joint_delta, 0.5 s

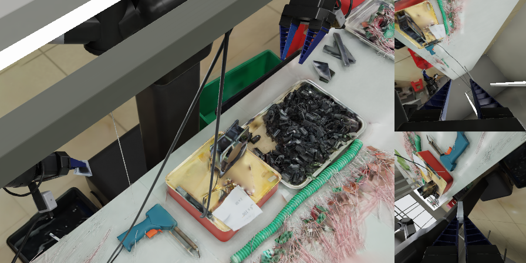R joints 70 -77 -35 -95 36 -80 81, 66 -406 187, 16 69 -71, -64 -48 -61, 12. L joints -70 59 -9 -127 97 81 -70, 337 7 479, 33 -71 -63, 89 0 47, 48. Camera 717 -630 1227, -42 40 -82, 69 72 0

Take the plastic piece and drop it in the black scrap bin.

R422567582583595590429488 L500500500500500500500501
